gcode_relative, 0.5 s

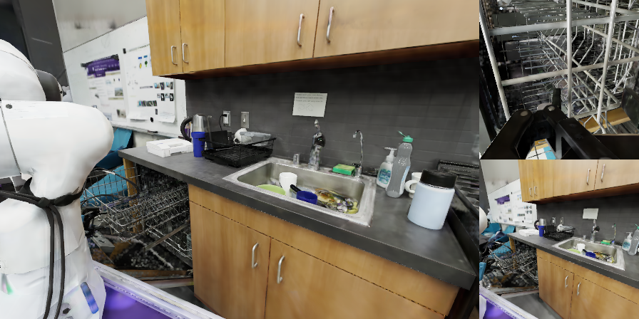R 359 412 -198, 94 -9 -33, -33 10 -94, 64. Camera -153 -410 319, 91 32 -28, 34 -94 2

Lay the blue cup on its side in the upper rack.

G91 G1 X-33.6 Y0.3 Z58.2 A-4.1 B1.3 C0.0 S63.8
